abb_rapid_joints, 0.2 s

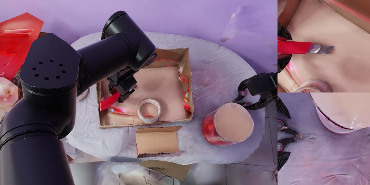R joints -31 -47 49 -78 25 2 70, 420 -304 46, -4 17 -98, 96 26 0, 63. L joints -72 20 -99 -65 70 75 -6, 436 181 47, -9 10 -99, -77 -64 0, 28. Camera 156 193 850, 34 -10 -94, -4 -99 10
T_ROB_R: MoveAbsJ [-30.9,-47.2,49.2,-77.7,24.5,1.8,70.5], vmax, fine, tool0;
T_ROB_R: g_MoveTo 62.8;
T_ROB_L: MoveAbsJ [-72.4,20.4,-99.4,-64.8,70.4,74.5,-5.7], vmax, fine, tool0;
T_ROB_L: g_MoveTo 28.1;

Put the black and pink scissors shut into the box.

T_ROB_R: g_MoveTo 62.4;
T_ROB_L: MoveAbsJ [-77.1,17.3,-108.5,-66.9,63.4,74.1,-16.1], vmax, fine, tool0;
T_ROB_L: g_MoveTo 0.0;
